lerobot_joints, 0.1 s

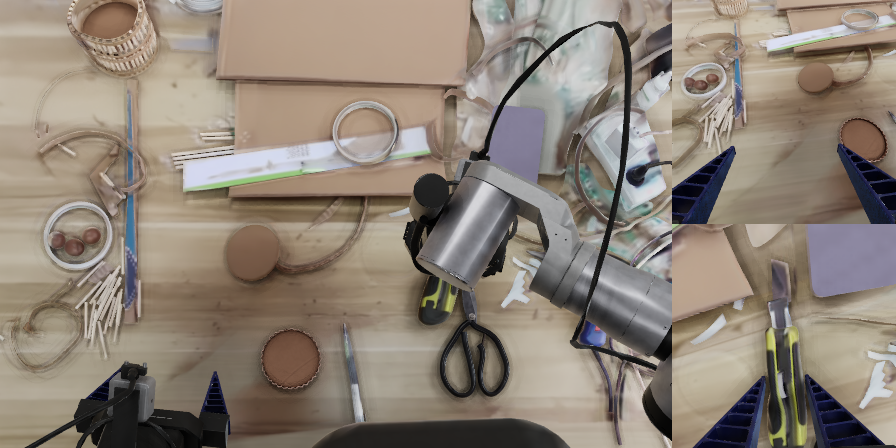R joints -52 -34 57 -86 -46 80 -15, 383 -135 16, 17 -5 -98, -31 -95 0, 42. L joints 50 17 -12 -140 12 29 93, 237 216 104, 79 -13 -60, -15 -99 2, 103. Camera 133 25 1136, 26 -1 -97, -4 -100 0
{"right_j1.pos": -51.8, "right_j2.pos": -34.2, "right_j3.pos": 57.0, "right_j4.pos": -85.5, "right_j5.pos": -45.9, "right_j6.pos": 80.1, "right_j7.pos": -15.0, "right_grip.pos": 41, "left_j1.pos": 49.8, "left_j2.pos": 17.4, "left_j3.pos": -11.9, "left_j4.pos": -140.1, "left_j5.pos": 11.6, "left_j6.pos": 28.5, "left_j7.pos": 93.3, "left_grip.pos": 100}

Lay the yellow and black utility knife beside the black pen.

{"right_j1.pos": -51.7, "right_j2.pos": -34.2, "right_j3.pos": 57.0, "right_j4.pos": -85.5, "right_j5.pos": -45.9, "right_j6.pos": 80.1, "right_j7.pos": -15.0, "right_grip.pos": 0, "left_j1.pos": 49.8, "left_j2.pos": 17.4, "left_j3.pos": -11.9, "left_j4.pos": -140.1, "left_j5.pos": 11.6, "left_j6.pos": 28.5, "left_j7.pos": 93.3, "left_grip.pos": 100}
